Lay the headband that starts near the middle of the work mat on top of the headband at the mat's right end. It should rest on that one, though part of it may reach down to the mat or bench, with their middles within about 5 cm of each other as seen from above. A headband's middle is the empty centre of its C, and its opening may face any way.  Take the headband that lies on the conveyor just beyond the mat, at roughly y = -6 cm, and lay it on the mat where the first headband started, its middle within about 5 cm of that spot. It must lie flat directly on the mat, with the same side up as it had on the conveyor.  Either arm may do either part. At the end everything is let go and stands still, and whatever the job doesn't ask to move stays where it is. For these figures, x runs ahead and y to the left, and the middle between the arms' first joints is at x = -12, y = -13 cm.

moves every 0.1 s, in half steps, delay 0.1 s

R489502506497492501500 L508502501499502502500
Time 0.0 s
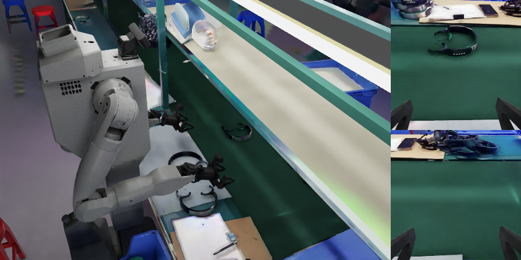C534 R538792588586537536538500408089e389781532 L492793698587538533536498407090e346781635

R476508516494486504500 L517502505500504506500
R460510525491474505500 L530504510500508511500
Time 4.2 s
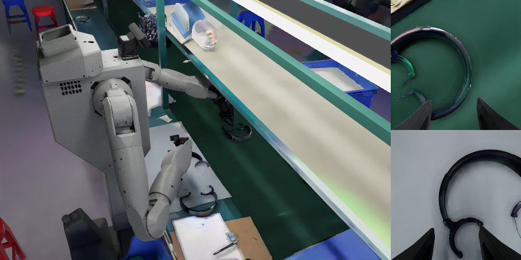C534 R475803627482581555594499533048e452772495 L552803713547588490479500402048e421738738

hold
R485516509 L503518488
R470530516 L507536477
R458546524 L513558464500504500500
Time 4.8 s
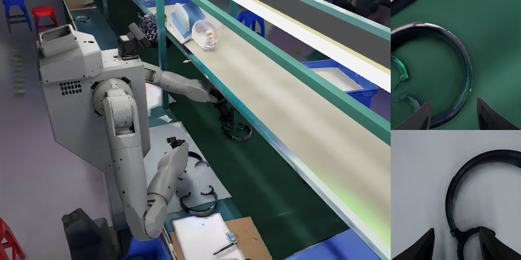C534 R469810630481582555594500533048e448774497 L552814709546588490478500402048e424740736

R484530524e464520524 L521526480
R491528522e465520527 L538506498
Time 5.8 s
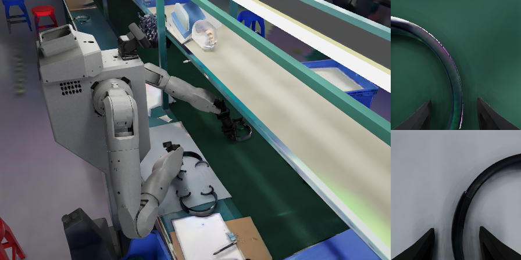C534 R465821637482582555594499533048e438780505 L557825706546588490478500402048e432740732

R499508508 L513506490e520486499
R500504504503498499460 L511496494500500500460
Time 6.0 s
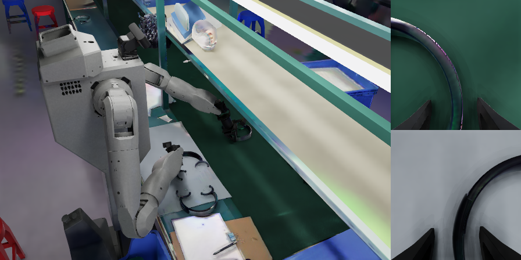C534 R464822638481582555595500533048e438781506 L558825706546588490478500402048e433740732

R500500500500500500460 L500500500500500500460
R500500500500500500466 L500500500500500500466
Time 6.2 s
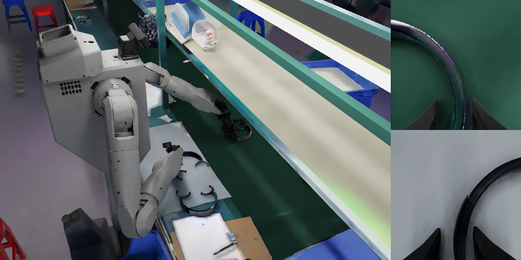C534 R464822638481581555594499533014e438781506 L558825707546588490479500402015e433739732

R500500500500500500487 L499498497500500500486
R498500499500498500489 L502500496500500500489
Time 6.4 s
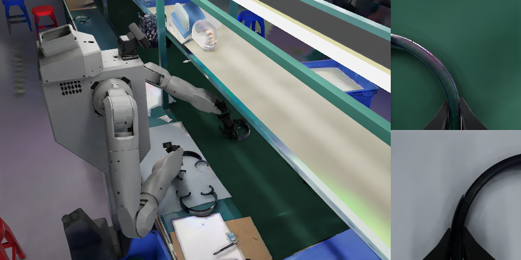C534 R465822638482581555594499533012e438781506 L558825707546588490479500402012e433739732

R500500500500500500489 L502500496500500500489
R502488496500500500489 L492472488500500500489
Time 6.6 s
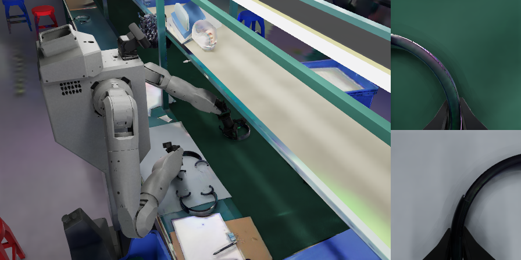C534 R465822638481581555594499533012e438781506 L558825707546588490479500402012e433739732

R500474494 L483444482
R505454487 L461422464498508499490
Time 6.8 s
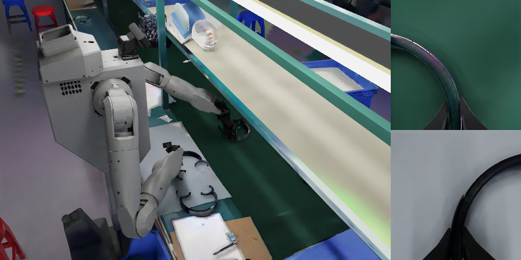C534 R464821638481581555594500533012e438780506 L556824705545589490478500402012e432739733

R509438482 L446416456499512497490
R514442476e498492484 L441438454501516498490
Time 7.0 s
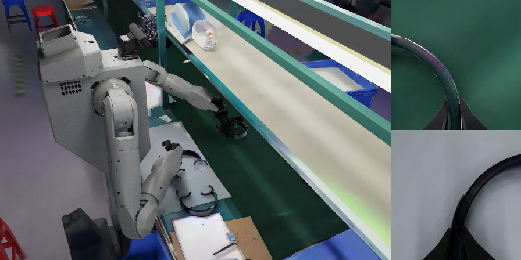C534 R463817636480581554594501533012e438780505 L551817700544589487475499403012e428737736

R520452473e492492484 L442468457501520498490e469462535
R516462472 L445486456501522498490e477462530
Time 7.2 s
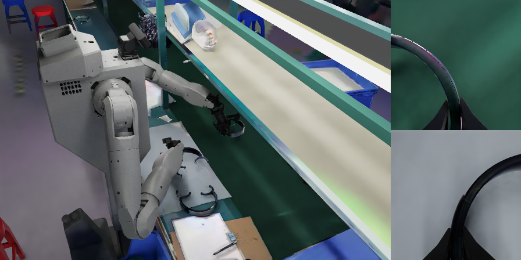C534 R468810633482582555595499532012e439779503 L544812695543589485468499405012e423733740

R499474482 L465484470501514498490
R506480474500504500490 L475476472500512494490
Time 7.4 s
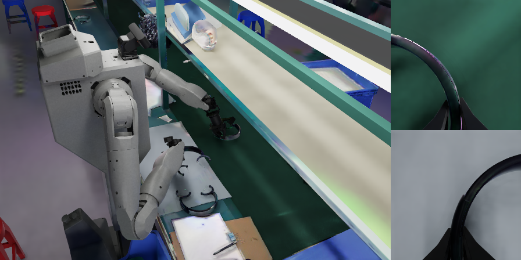C534 R466808631480581555594501534012e438778501 L537814690540590481462497408012e421731742

R518484466499510497490e466492482 L467480465500516494490
R519482458499512497490e457490478 L448488453499520497490e480478518
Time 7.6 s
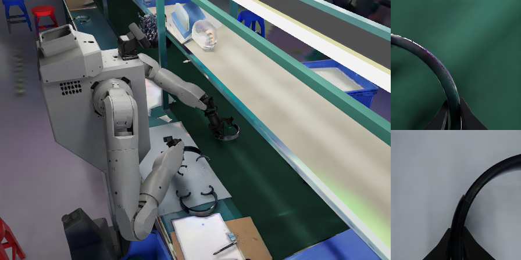C534 R468807629482582555595500532012e437777500 L536811688542589480459499409012e420730743

R503488471498508499490 L460496466500514500490e488480513
R498492473499506502490 L465490469501514498490
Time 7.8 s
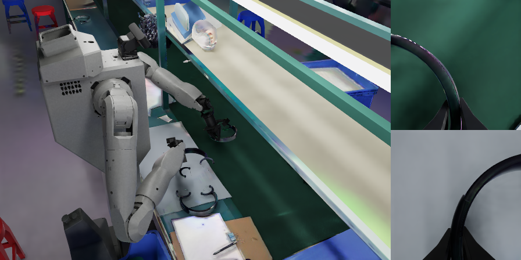C534 R470806624485582555596499527012e433776497 L527814683538589476452497412012e417729745

R510494465500506500490 L466480462500516496490
R521494454499510497490e457486478 L454482453500520496490
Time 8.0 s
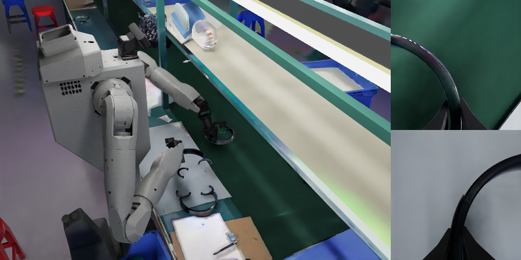C534 R470805622485582555597501525012e431775495 L525811680539589475448499414012e416727746

R511498468499506497490e456494491 L464492466499514497490
R500498474499506502490 L462496467501514498490
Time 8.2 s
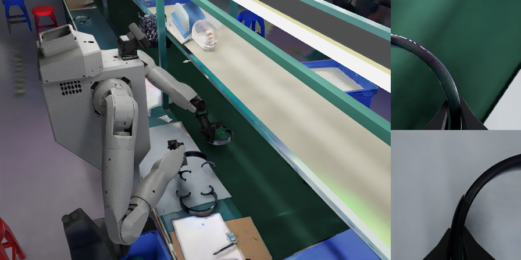C534 R474805616490584554598498521012e428774494 L520812675537589472443498418012e414727746

R501496472501506503490 L456492460501516498490
R517496459501508498490 L447490450499520497490e475508503
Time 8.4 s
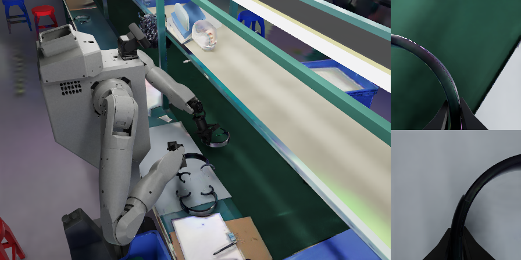C534 R472805615487583555598502520012e425773492 L516812673536589471439499421012e413726747

R513500469499506497490e464492492 L464492461499514497490e478512500
R506500470500504500490e458494496 L461498464498512499490
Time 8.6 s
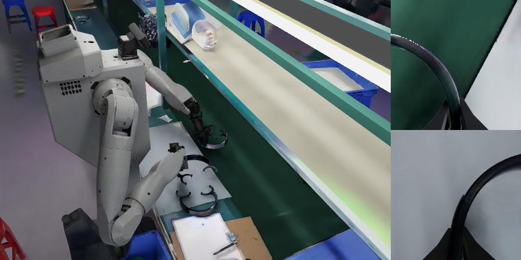C534 R475805610490584554599500517012e422772491 L512810668535588468434499425012e411727747

R510496470501508498490 L448502457500516500490
R511494463500508500490 L442496452501520498490
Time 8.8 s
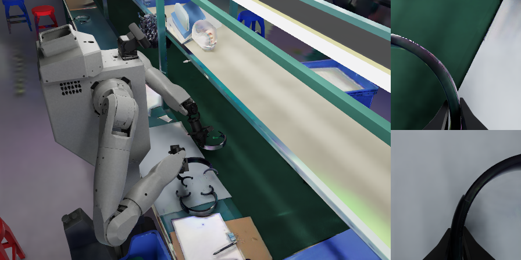C534 R476805608491584554599500515012e418771490 L507811665533588467431499428012e409727747

R510498471 L461492463498514499490
R510498470500506500490e467492497 L463492463498514499490e482514497
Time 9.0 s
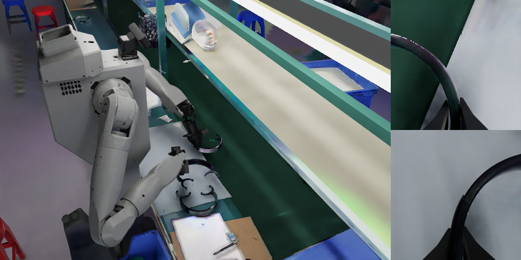C534 R477806604492584553599501512012e416770489 L501812660530589464427497432012e408727748

R514496465501508498490e457492500 L458494459499516497490e478518495
R514498460501510498490 L443496449499518497490
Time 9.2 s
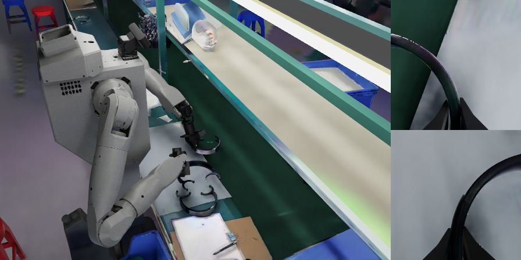C534 R480805600495584554600500509012e413769488 L500810658531588464423501436012e407728747

R502500475 L446504458497514503490
R506498474500506500490 L453500461500514500490
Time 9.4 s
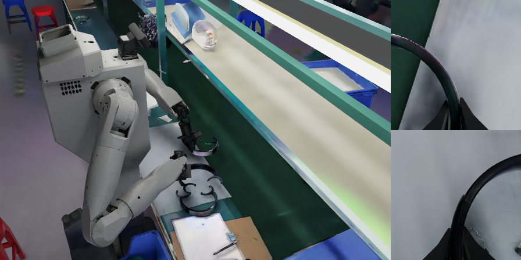C534 R479806597495584553600501508012e410767488 L491812652526588461420497441012e405729747

R516496466499508497490e470492500 L460492460502516496490
R521494459499510497490e462492502 L451490452499520497490e483518493
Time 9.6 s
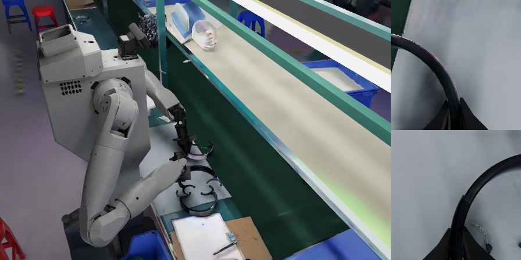C534 R482805594497585553600500505012e408766487 L487812650525589461417498444012e404730747

R506498474 L464492461498514499490e481522492
R503498477500504500490 L459498462498514499490
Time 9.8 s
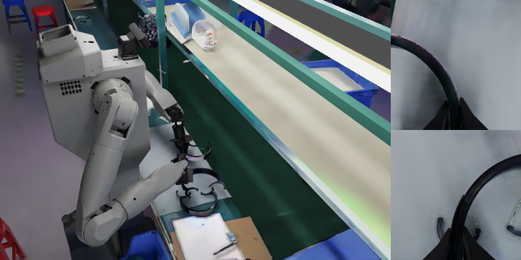C534 R483806590499585552600500501012e405766487 L485810646523588458414499450012e403731747

R508496475501504498490 L448504459500516500490
R514496471499506497490e476496505 L454496460498516499490
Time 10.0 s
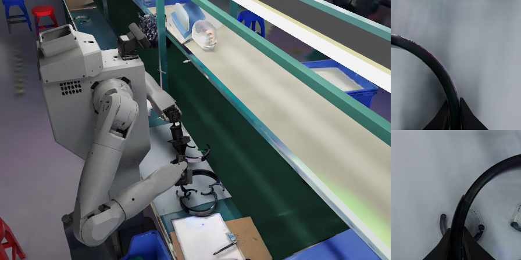C534 R483806588499585552600500501012e403765487 L479812643520588458411498454012e402732746

R509496478501506498490e475498509 L467492465498512499490e489518491
R505496489 L480494475499508497490e487520490
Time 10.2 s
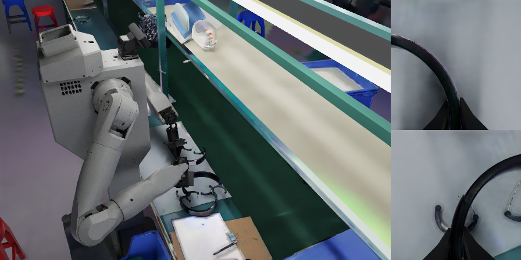C534 R485806585501586552600500499012e401764487 L475811640518588457409498458012e401733746

R501496492500502500490 L478498476499506497490
R506496492 L473502476499508502490
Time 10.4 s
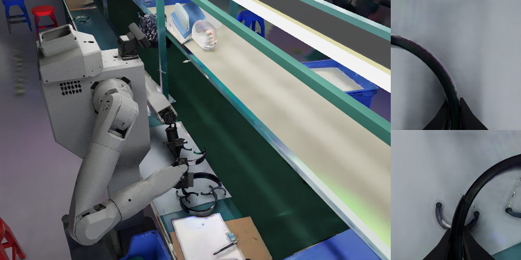C534 R484806584501585552600501498012e400764487 L475811639519588457409499459012e400734745

R507496492e487504512 L484496481498508499490
R507496492501502498490e483506515 L490492481499506497490e494514493
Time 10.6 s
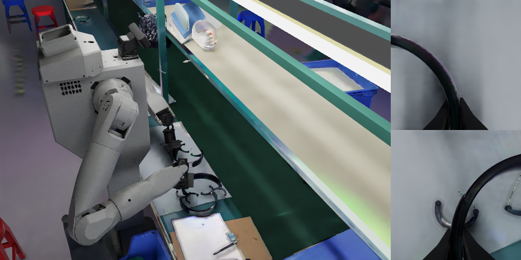C534 R484806583500586552600501498012e399764488 L470812637515588456408497462012e400735745

R506496496 L493492484e490516492
R503496497 L488496482498504499490
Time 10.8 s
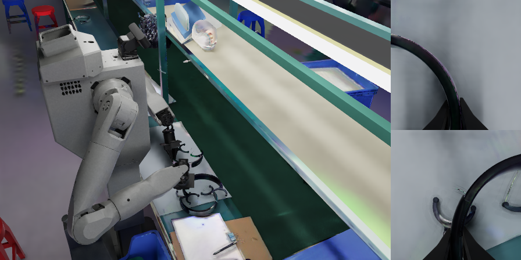C534 R485806583501586552600501497012e398765489 L472811636518588456407500463012e399736745

R507496494501502498490 L480500481499506502490
R507496494 L489496485
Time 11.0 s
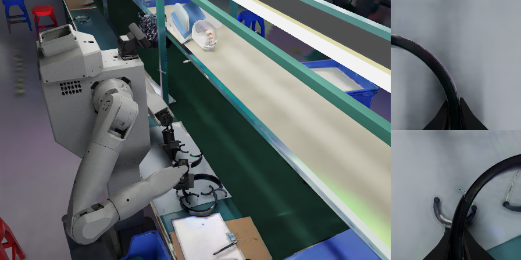C534 R485806582501586552600500496012e398765489 L468812635515588456407498464012e399737744

R503498497e489504511 L499492487
Re489504511 L503494493
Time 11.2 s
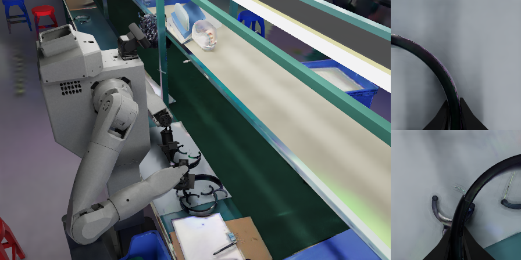C534 R486805581502586552600500496012e397765489 L468812634515588456406498465012e399737744

L505494493
R502498501 L504494495
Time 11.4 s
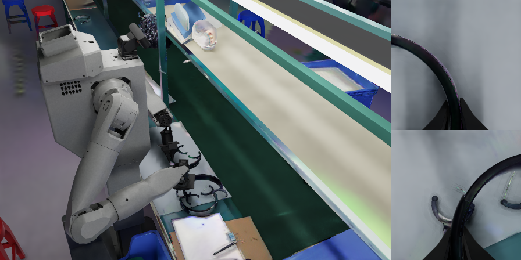C534 R485806582502585552600500496012e397765490 L468812634515588456406498465012e399737744

R503496499 L504494495
R502498501 L504494495
L504494495
L503496497
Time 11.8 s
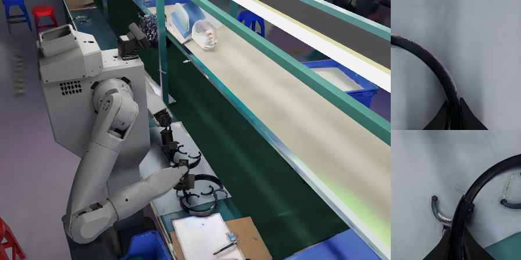C534 R486806581502585552600500496012e396765490 L468811634515588456406498465012e399737744

Le494506498
Le493506497
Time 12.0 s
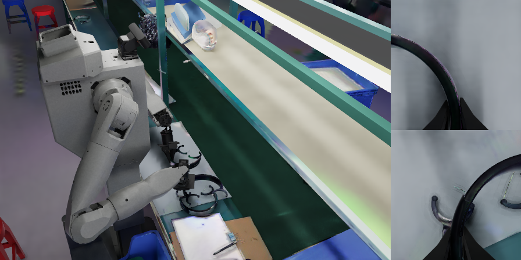C534 R486806581502585552600500496012e396765490 L469811634516588455406499465012e399737744

hold
L494504498
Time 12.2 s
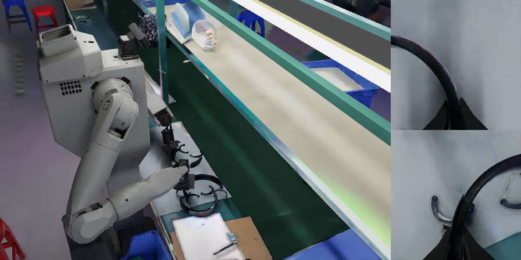C534 R486805581502585552600500496012e396765490 L469811634516588455406500465012e399738744

L498502499
hold
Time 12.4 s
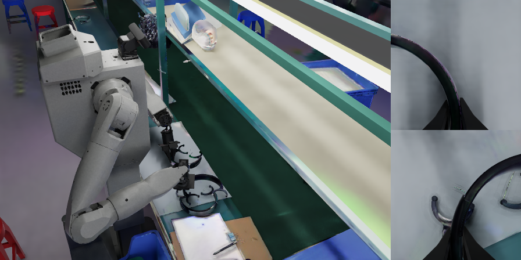C534 R486805581502585552600500496012e396765490 L469811634516588455406499465012e399738744

hold
hold
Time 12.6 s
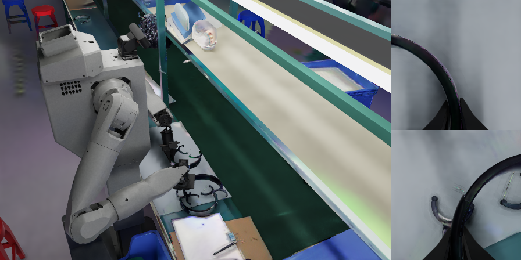C534 R486805581502585552600500496012e396765490 L468811633515588455406499465012e399738744

hold
hold
